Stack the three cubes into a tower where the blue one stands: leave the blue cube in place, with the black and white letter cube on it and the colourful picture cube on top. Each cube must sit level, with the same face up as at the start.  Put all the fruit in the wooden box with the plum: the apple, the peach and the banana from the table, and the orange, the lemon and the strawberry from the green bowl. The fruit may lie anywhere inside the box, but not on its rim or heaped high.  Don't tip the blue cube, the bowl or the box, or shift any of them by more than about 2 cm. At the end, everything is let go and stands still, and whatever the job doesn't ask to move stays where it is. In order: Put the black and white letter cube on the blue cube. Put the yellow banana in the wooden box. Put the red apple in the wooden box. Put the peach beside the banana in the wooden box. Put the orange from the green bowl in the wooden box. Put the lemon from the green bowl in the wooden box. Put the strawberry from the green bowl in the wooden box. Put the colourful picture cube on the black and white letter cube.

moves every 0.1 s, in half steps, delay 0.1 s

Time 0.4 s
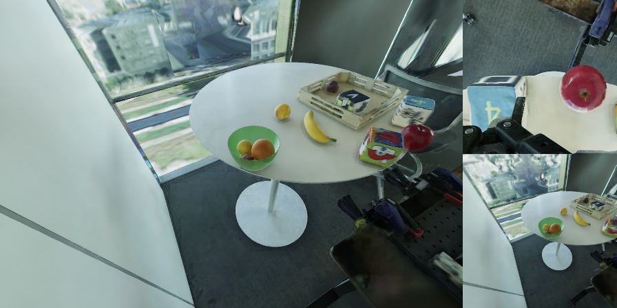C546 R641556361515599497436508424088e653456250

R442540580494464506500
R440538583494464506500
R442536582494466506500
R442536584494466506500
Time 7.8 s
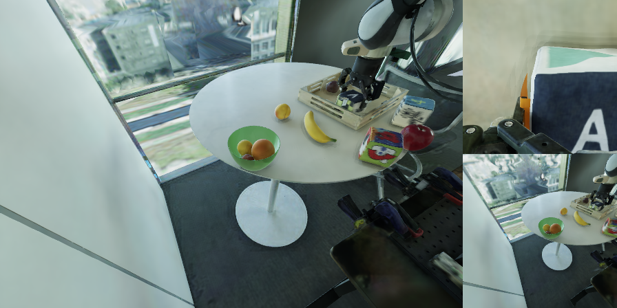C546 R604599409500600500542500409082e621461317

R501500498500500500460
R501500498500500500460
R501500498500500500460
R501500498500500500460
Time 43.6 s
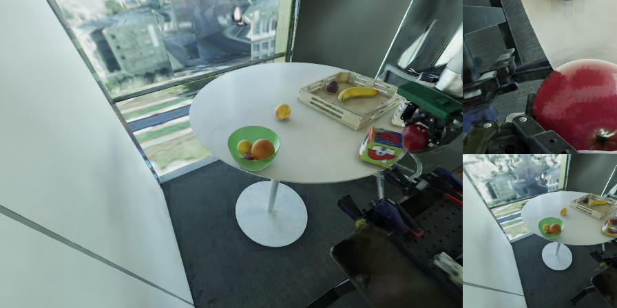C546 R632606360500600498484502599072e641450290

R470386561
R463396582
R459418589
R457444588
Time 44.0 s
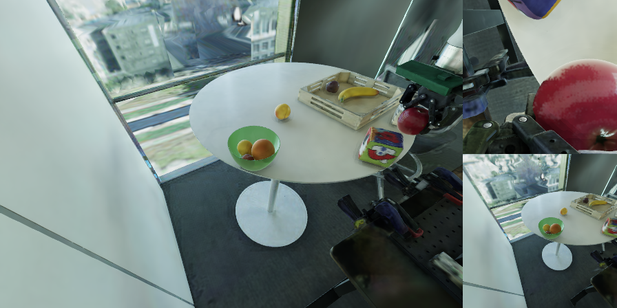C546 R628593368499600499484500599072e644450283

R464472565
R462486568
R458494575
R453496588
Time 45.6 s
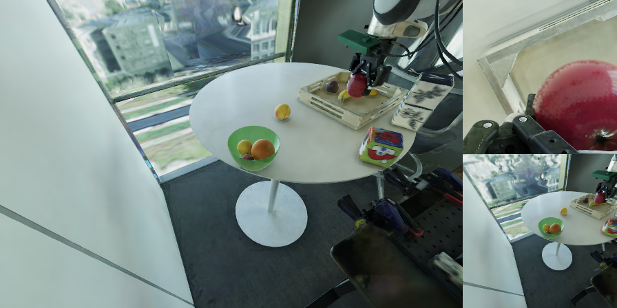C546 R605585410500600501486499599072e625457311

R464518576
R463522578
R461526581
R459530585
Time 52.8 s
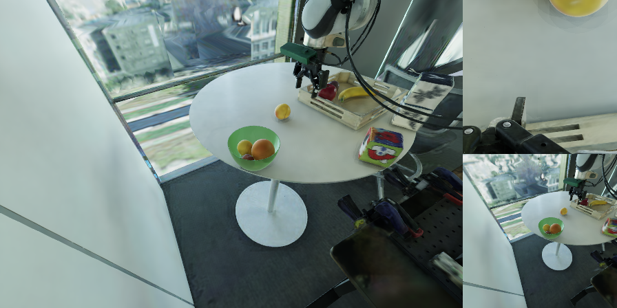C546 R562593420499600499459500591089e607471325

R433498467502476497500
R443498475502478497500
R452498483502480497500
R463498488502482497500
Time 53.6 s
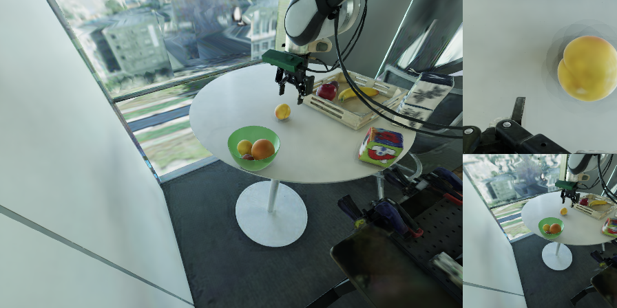C546 R547593411499600499444500583089e603471322

R481498505502488497500
R479498504502488497500
R479498504502488497500
R480498507502490497500
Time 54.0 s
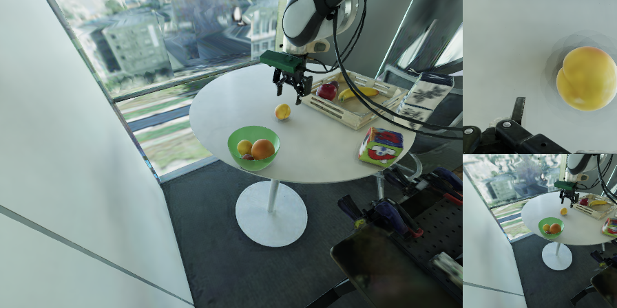C546 R545593410499600499441500581089e602471322

R485498510502492497500
R490500513502494497500
R497500514
R497500514
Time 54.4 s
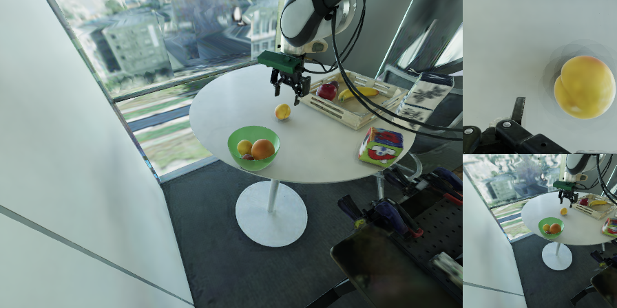C546 R543592409499600499439500579089e602471321

R497500514
R497500514
R498502512
R497504510
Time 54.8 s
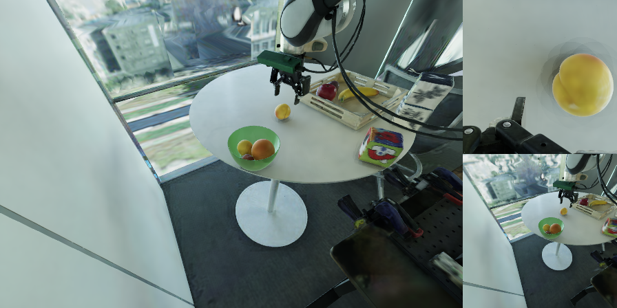C546 R543592410500600500437500578089e602471321

R498508508
R499508506
R500506504
hold
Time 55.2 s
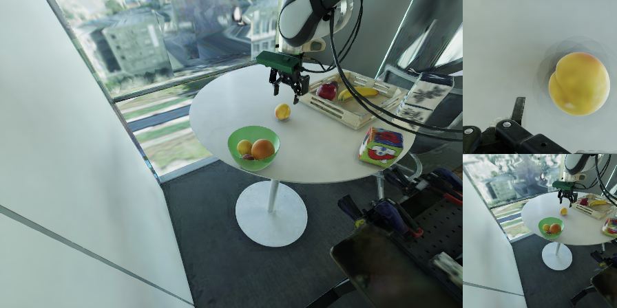C546 R543592411500600500437500577089e602472322

hold
hold
hold
hold
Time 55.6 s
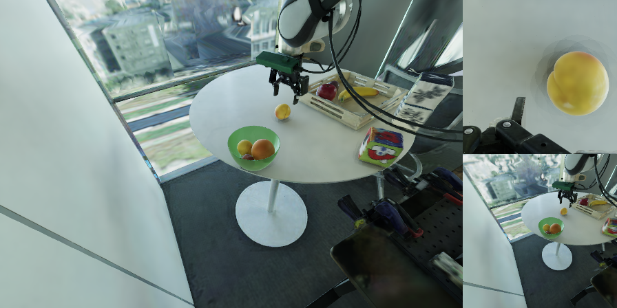C546 R543593411500600500437500578089e601473323

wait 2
R500518500
R497536501
R496552503
R495558504
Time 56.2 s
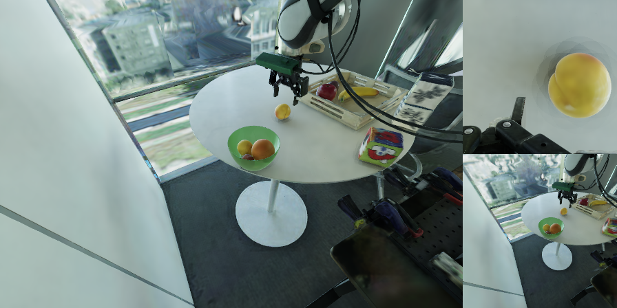C546 R543594410501600499437501578089e601473323

R492548509
R491540511
R491532511
R491528511504500505500
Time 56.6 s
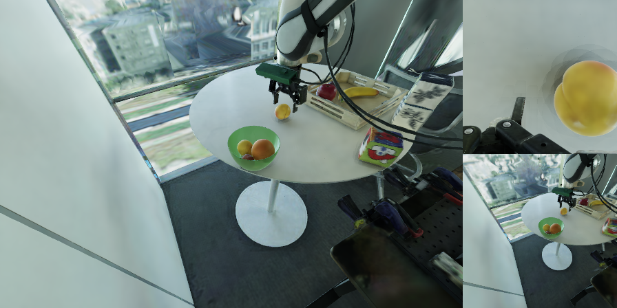C546 R543601410502600498437503578089e599476325

R490520510504500505500
R490520510504500505500
R491522511
R492522509
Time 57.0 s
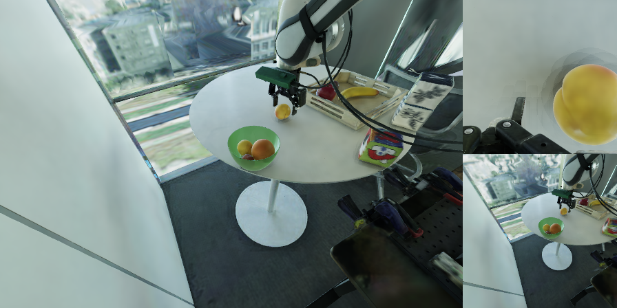C546 R543604410502600499437502578089e598477326

R492524509
R492522509
R492518509
R492512509
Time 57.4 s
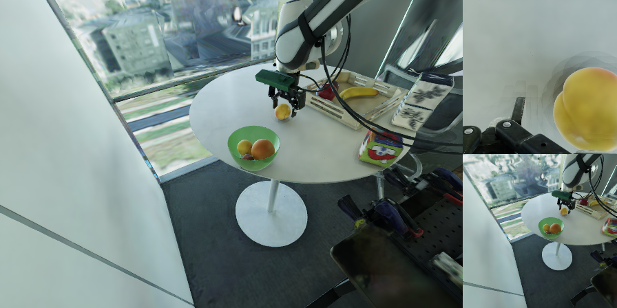C546 R543606410502600499437502578089e598478327

R492508509
R491506509
R492506507
R494504503
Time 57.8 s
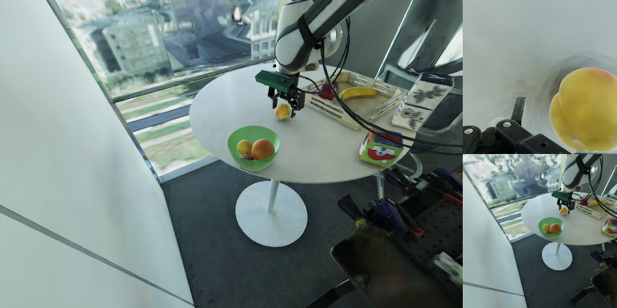C546 R543607411501600500437501578089e598479327

R497504501
R497500501
R498500499
hold
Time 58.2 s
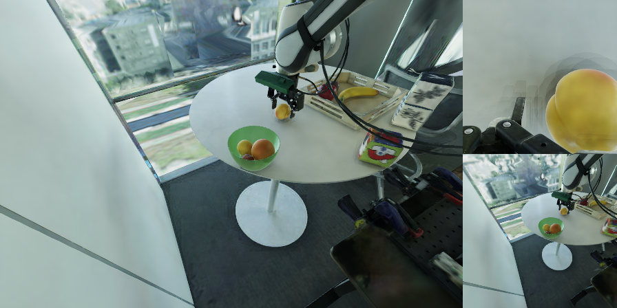C546 R542608411501600501438500578089e598479327

hold
hold
R500498500499500502460
R500498500499500502460
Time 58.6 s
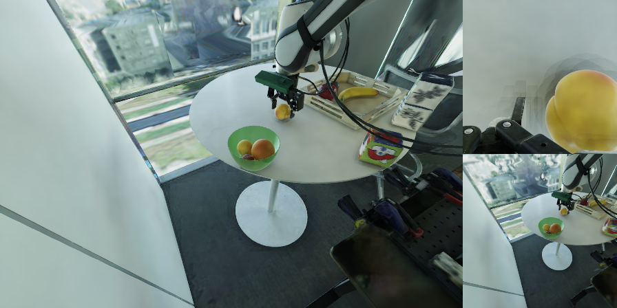C546 R542608411500600500438500578088e598479327

R500498500500500500460
R500500500500500500460
R501500498498500499460
R501500498498500499460
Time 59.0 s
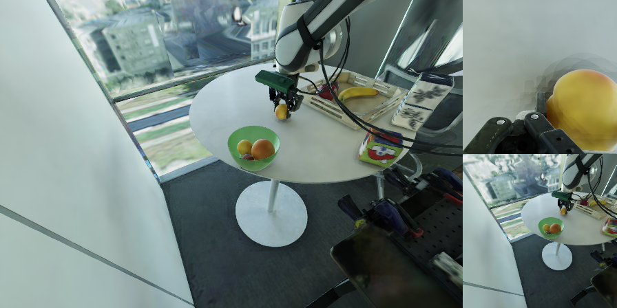C546 R542607412500600500438500578058e598479327

R502502497498500499460
R502502497498500499460
R502502497498500499460
hold
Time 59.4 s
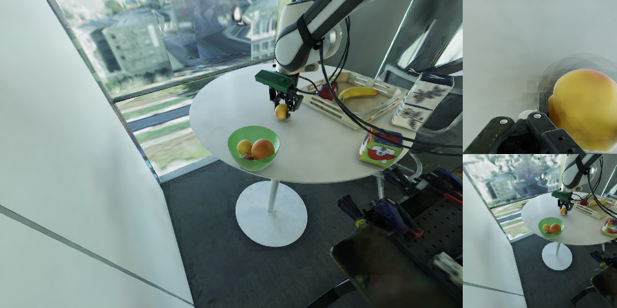C546 R542607412500600500438500578056e598479327

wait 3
R504474497
R503446499
R517406510500496500490
R535370520502494501490
R567360535503492499490
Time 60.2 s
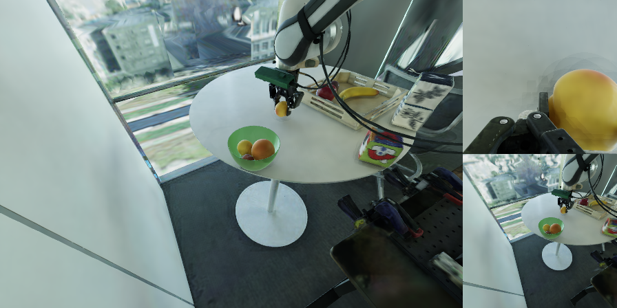C546 R542602412500600499437501578056e599477327

R595366546503492499490
R605400550503494499490
R606430548504494497490
R597454543504494497490
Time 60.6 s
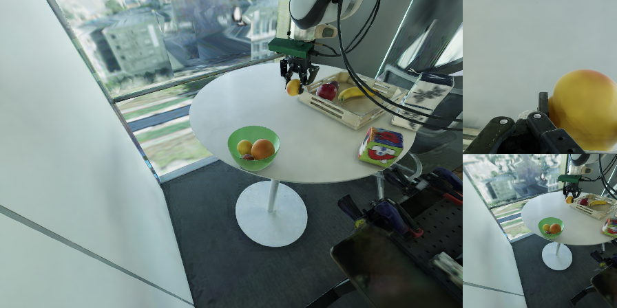C546 R554585419499600499434500575056e606471324

R565472527502496497490
R563478526502496497490
R568478531504494497490
R579476539504494497490
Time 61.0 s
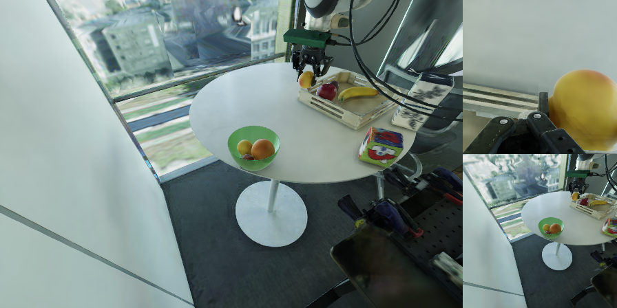C546 R565582425499600498433501574056e610470325

R566476534
R569478536
R571482537503496499490
R579484544
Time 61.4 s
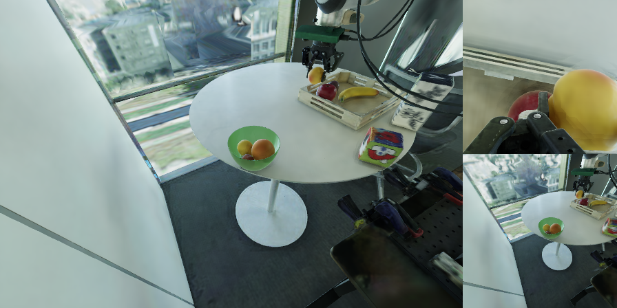C546 R575581430500600499431501572056e613470327

R563486535
R563488540500496500490
R563490542
R568492550503494499490
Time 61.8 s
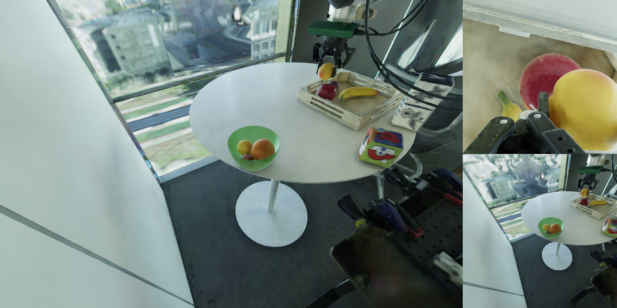C546 R586580435500600499430501571056e616470328

R579496556
R582498558503494499490
R574498553
R573502554501494498490
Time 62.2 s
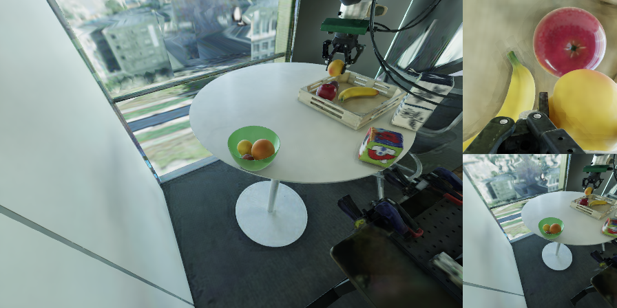C546 R598580441500600499427500569056e619472332

R574504555
R562504549501496498490
R566510550503496499490
R568514554503494499490
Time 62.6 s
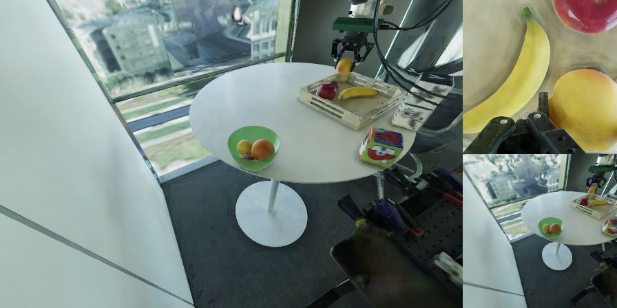C546 R609582447500600499426501567056e622475336

R552510543
R554518544503494499490
R555524545501494498490
R554534546501494498490
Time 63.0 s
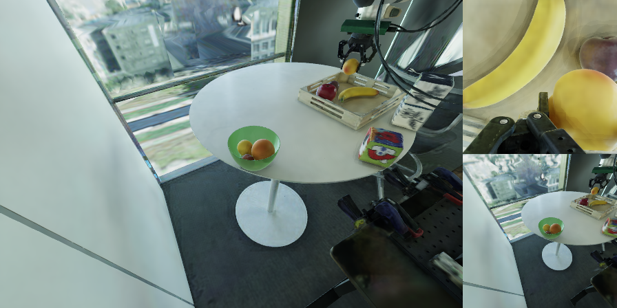C546 R617585452499600499424500565056e625479340

R553544545503494499490
R542550540503492499490
R531554535503492499490
R516550532505494498490
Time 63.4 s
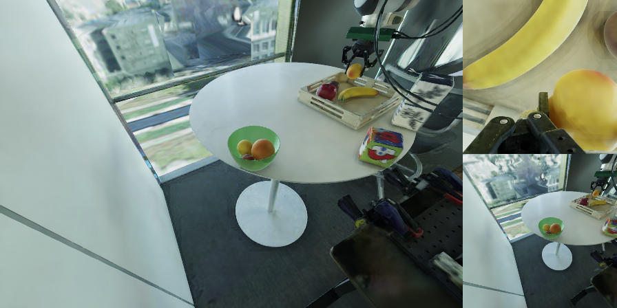C546 R625593455499600497421501562056e627484345

R507546529507494499490
R501530526507496499490
R498522524507498499490
R501516523507500499490
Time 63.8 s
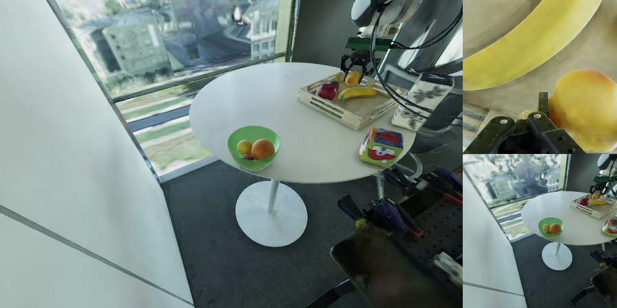C546 R627600456500600496420502559056e627489348

R501514523507500499490
R502508522507500499490
R502508522508500498490
R502508522508500498490
